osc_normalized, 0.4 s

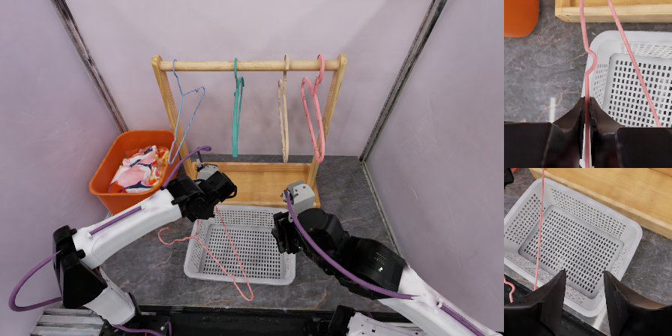R 183 -122 306, 76 45 -47, 48 -88 -6, 41. L 291 129 212, 64 27 -72, 9 -96 -28, 5. Camera -116 -66 849, 68 4 -73, 4 -100 -2

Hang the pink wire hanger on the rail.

[-0.195, 0.258, -0.060, -0.088, -0.055, 0.024, 0.04, 0.031, 0.087, 0.034, 0.080, 0.048, -0.084, 1.00]
